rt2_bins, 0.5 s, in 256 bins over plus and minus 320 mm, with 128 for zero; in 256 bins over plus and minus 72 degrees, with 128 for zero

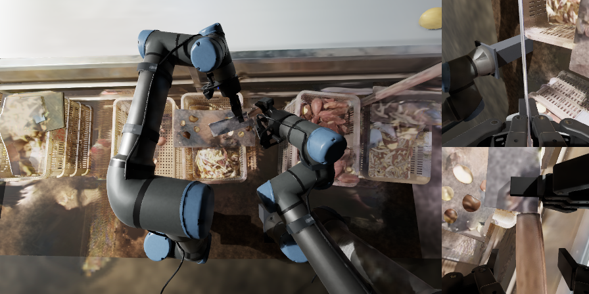R 517 -130 570, 55 32 -77, 67 39 64, 63. L 499 -60 534, -68 -34 -65, 70 -3 -71, 4. Camera 308 3 1171, 12 3 -99, 0 -100 -3

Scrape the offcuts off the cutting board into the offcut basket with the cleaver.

0 127 67 161 129 136 117 74 128 128 128 128 128 128 255
